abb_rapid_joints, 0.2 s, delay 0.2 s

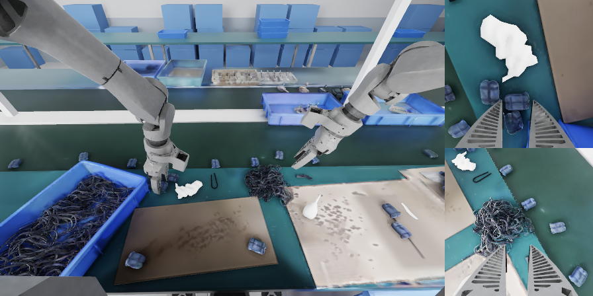R joints 52 -68 -140 -108 59 -39 36, 359 -262 112, 15 31 -94, 90 -44 0, 44. L joints -48 24 153 -109 -54 38 -29, 319 259 24, 5 20 -98, -98 20 -1, 54. Base. Camera -108 23 596, 75 -1 -67, -1 -100 0
T_ROB_R: MoveAbsJ [52.3,-68.0,-140.1,-108.3,58.8,-38.9,36.1], vmax, fine, tool0;
T_ROB_R: g_MoveTo 44.4;
T_ROB_L: MoveAbsJ [-48.5,24.2,153.0,-109.1,-53.9,37.9,-29.3], vmax, fine, tool0;
T_ROB_L: g_MoveTo 54.4;
Set_base [0.0,0.0,0.0];

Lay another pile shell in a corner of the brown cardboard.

T_ROB_R: g_MoveTo 45.9;
T_ROB_L: MoveAbsJ [-48.0,24.8,152.8,-109.1,-52.9,38.0,-29.6], vmax, fine, tool0;
T_ROB_L: g_MoveTo 48.7;
